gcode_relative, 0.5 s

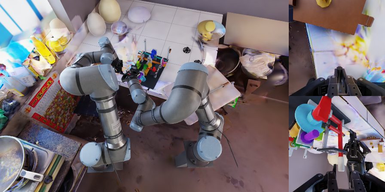R 552 117 175, 89 23 -39, -30 95 -12, 27. L 652 198 35, -11 -22 -97, 89 -45 0, 13. Camera -122 18 1068, 47 0 -89, -4 -100 -2

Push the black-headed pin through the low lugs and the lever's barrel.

T1 G91 G1 X-0.4 Y0.0 Z0.3 A0.0 B0.0 C0.0 S27.1
T2 G91 G1 X-5.2 Y-10.5 Z-0.5 A0.0 B0.0 C0.0 S0.2
